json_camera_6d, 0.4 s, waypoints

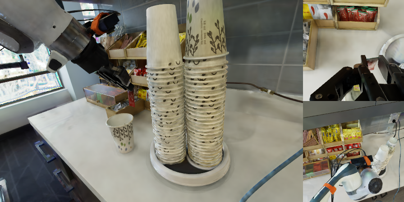R -77 -46 466, 54 48 69, 72 17 -68, 25. Camera 341, -11 -92 -38
{"arm": {"position": [-0.077, -0.046, 0.466], "rotation": [0.438, -0.863, 0.252, 0.718, 0.168, -0.676], "gripper": 0.025}}

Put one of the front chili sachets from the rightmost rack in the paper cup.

{"arm": {"position": [-0.102, -0.031, 0.452], "rotation": [0.488, -0.825, 0.283, 0.716, 0.193, -0.671], "gripper": 0.016}}
